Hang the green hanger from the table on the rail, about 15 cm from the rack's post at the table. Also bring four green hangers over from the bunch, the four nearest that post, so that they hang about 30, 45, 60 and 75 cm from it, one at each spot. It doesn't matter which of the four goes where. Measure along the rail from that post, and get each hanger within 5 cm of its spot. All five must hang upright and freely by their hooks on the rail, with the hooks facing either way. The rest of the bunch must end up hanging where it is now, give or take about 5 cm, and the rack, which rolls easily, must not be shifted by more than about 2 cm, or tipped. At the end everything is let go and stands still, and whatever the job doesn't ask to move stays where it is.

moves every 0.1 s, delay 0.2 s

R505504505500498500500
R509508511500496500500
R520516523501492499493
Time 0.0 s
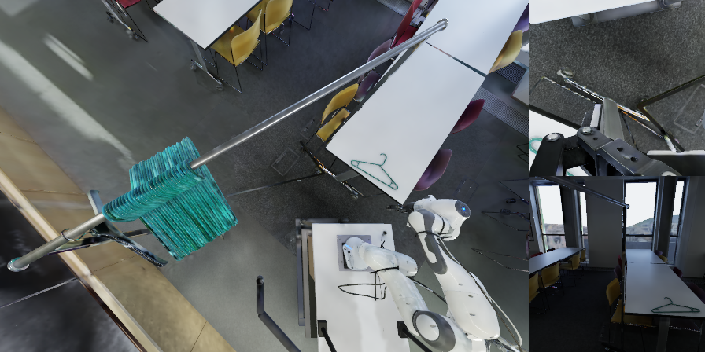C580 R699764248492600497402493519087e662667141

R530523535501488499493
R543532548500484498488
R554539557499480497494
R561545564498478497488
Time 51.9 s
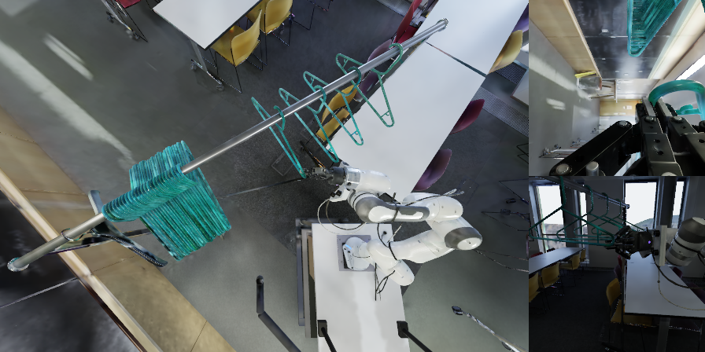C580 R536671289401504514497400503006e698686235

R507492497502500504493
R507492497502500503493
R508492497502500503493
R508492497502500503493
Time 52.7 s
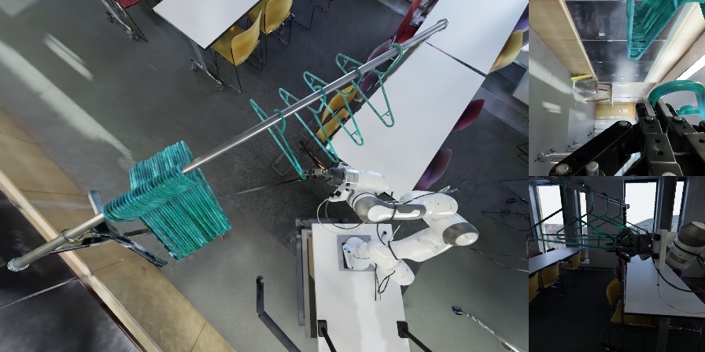C580 R537672289401502513499400501006e699689237

R502494499
R501496499
R500497499
hold
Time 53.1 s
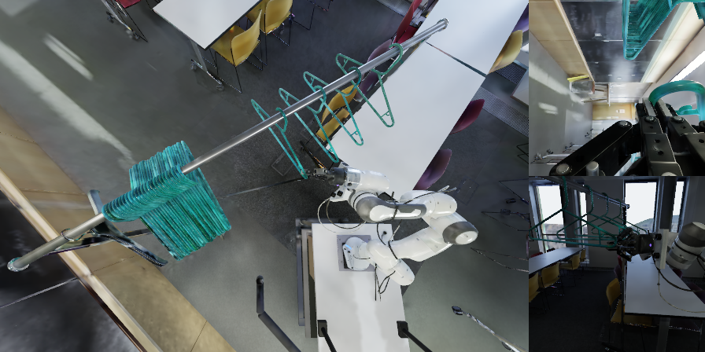C580 R538671289401500512501400501006e700691238

hold
hold
R499501500500501499524
R499501500500501499524
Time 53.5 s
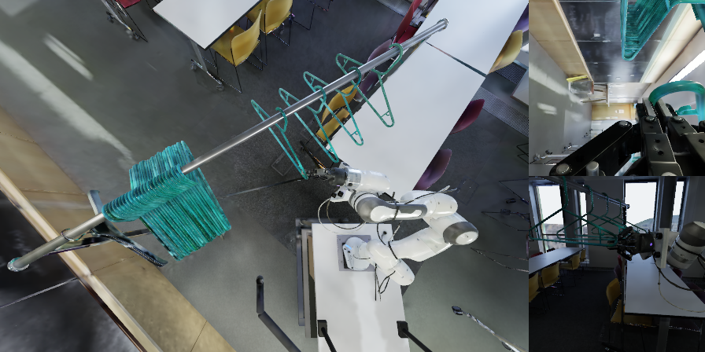C580 R538670288401499512501400501006e700691238

R499501500500501499523
R499502500500501499513
R507502500
R515502499
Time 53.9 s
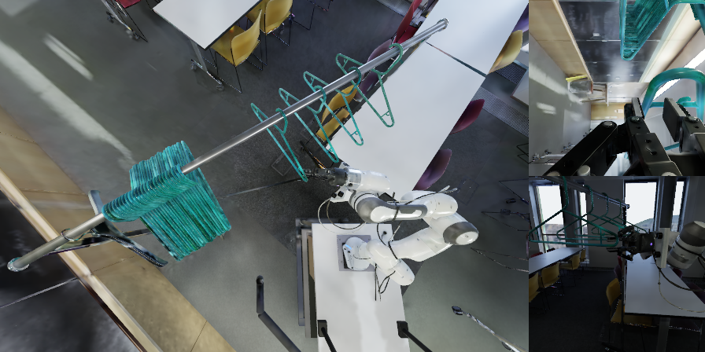C580 R538670288401499512501400501025e700691238

R528502495
R538502491
R540502473
R539501456
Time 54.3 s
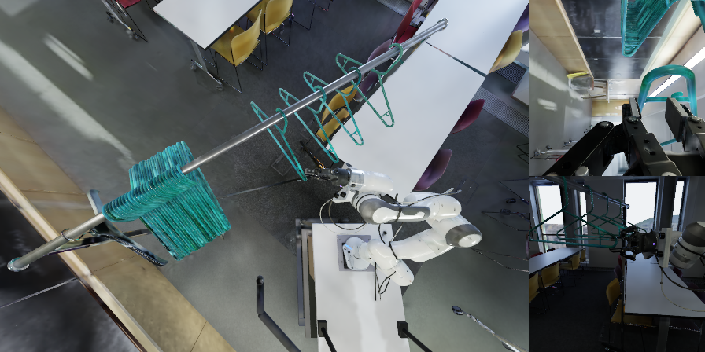C580 R542670288401500515500400501030e704690234

R519501438499496501500
R501501428499496501500
R470500433499497502500
R446499442
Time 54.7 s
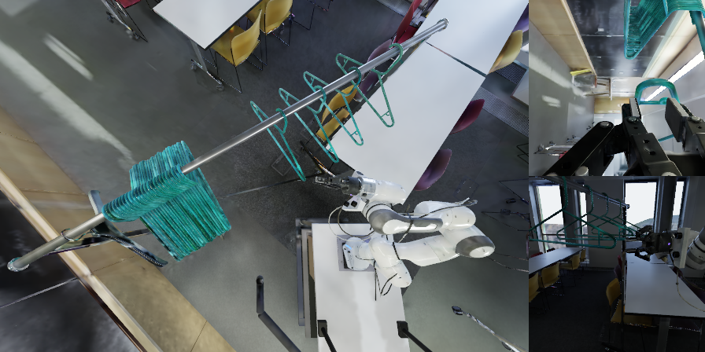C580 R551671277401501515499400500030e712689226

R426499458
R414496469
R407494482
R404491492
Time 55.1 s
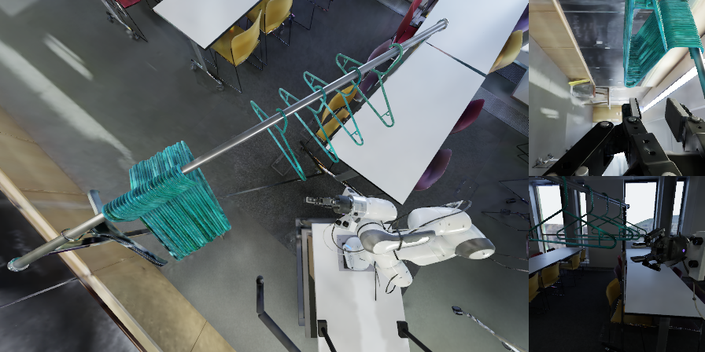C580 R538672258401500512500400501030e704684228

R403488498
R403487500500503501500
R405486500500503501500
R407486499500503501500
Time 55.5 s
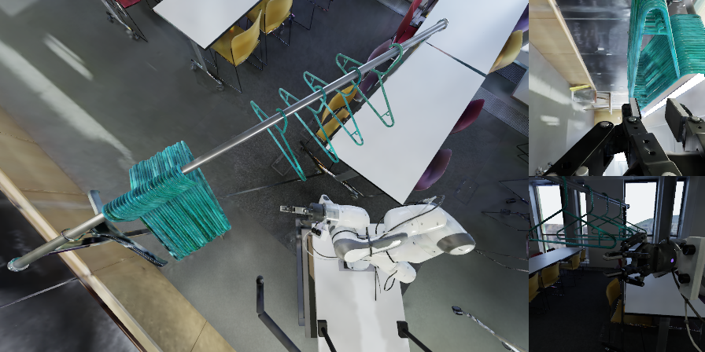C580 R512674250401501510499400501030e677677233

R418486499500503501500
R428487500500503501500
R445489503499503501500
R458493504
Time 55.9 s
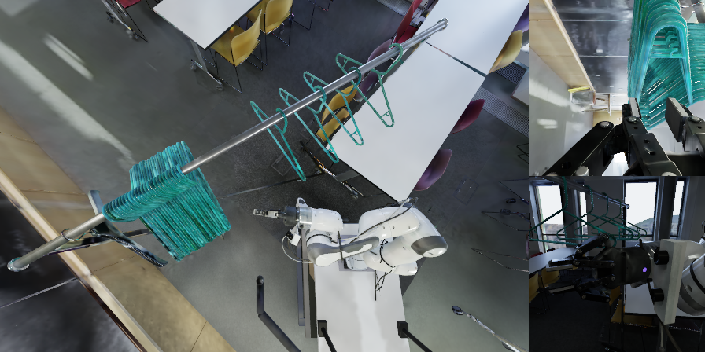C580 R486673247401500511500400500030e652676231

R474498506
R484502506
R490506506
R492509505
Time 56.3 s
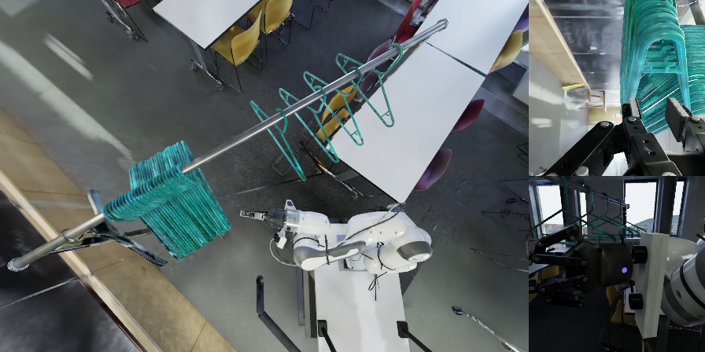C580 R475669246401498513502400500030e640676227

R492511503499500497500
R492512501499499497500
R492510499500499497500
R494506499
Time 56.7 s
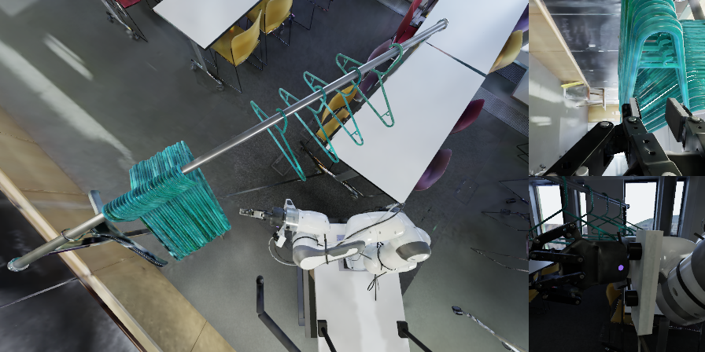C580 R475669248401498514503400501030e639676227

R496503499
hold
hold
hold
